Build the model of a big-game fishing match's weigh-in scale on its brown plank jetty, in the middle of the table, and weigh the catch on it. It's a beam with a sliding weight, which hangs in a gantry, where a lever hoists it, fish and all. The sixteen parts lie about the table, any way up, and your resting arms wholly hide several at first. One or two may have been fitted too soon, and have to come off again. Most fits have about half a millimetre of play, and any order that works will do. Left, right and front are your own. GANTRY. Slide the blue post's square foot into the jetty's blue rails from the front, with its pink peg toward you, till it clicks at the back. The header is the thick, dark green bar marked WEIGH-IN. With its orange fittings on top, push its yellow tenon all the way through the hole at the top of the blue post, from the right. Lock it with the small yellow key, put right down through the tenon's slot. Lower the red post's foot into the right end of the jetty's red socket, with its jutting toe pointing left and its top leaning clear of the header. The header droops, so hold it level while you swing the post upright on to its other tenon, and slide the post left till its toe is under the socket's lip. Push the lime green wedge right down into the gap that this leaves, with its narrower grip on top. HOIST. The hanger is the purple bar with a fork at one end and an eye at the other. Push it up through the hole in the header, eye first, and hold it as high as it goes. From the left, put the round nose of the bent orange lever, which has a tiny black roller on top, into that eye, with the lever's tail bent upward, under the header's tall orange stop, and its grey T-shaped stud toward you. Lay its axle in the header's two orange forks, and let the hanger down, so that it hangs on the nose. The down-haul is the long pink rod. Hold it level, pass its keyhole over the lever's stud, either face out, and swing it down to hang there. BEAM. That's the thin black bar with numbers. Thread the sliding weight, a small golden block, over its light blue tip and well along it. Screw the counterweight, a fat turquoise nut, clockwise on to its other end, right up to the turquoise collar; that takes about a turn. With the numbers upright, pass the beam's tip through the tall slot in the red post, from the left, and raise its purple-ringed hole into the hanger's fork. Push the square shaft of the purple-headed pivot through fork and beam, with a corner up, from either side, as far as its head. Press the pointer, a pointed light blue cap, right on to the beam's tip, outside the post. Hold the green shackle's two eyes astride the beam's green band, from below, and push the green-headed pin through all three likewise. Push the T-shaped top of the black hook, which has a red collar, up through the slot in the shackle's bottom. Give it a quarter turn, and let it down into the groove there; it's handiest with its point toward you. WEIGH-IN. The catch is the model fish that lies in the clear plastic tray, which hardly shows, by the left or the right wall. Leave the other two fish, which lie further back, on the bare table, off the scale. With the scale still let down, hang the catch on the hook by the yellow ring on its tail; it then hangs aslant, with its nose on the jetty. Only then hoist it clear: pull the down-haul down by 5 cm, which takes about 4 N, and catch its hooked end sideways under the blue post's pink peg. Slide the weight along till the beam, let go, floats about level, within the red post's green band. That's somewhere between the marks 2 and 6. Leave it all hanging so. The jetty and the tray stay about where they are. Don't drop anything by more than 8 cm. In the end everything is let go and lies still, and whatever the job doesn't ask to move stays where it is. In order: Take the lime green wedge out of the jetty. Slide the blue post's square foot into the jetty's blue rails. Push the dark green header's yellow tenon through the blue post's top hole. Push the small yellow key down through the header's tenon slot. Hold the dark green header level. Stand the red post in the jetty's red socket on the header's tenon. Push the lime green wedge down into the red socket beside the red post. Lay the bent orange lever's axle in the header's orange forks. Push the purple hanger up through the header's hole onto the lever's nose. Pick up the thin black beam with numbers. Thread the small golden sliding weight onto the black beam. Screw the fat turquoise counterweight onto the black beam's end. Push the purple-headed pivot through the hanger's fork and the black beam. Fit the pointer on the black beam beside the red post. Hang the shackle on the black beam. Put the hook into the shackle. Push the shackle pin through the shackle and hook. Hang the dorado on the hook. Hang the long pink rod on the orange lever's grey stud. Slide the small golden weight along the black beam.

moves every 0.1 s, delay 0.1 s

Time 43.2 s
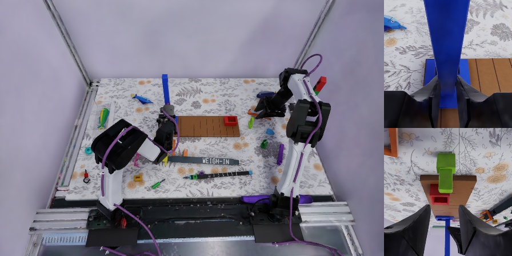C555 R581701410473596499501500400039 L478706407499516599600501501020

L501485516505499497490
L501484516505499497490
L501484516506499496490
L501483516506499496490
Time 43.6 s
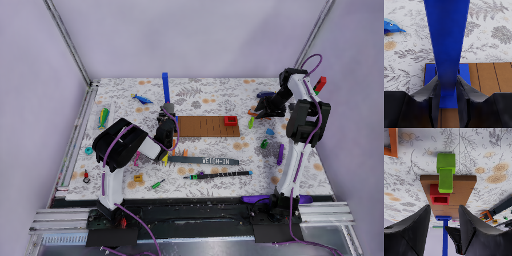C555 R581701410473596499501500400039 L478706409499516599600501500020

L501483516506498496490
L501482515506498496490
L501483512506499496490
L501483509506499496490
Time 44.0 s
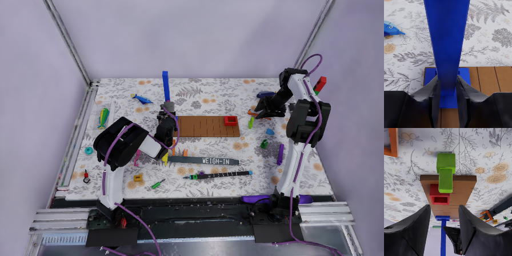C555 R581701410473596499501500400039 L478706411499516599600501501020

L501483508506499496490
L501483508506499496490
L501483508505499496490
L501483508505499496490
L501484507505499496490
L501484506505499496490
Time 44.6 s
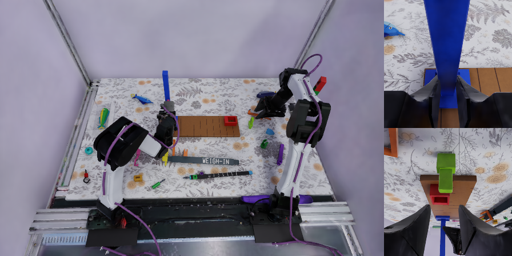C555 R581701410473596499501500400039 L478706411499516599600501501020

L501484506505499496490
L501487505504499497490
L501490504503499498490
L500493503502499498490
L500495501502500499490
L500498500501500500490
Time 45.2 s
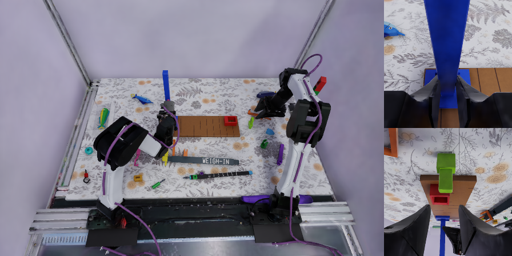C555 R581701410473596499501500400039 L478706412499516599600501501020

L500500499
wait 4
L500500499500500500514
L500500499500500500514
L500500499500500500513
L499513493495501503500
L498526488491501506500
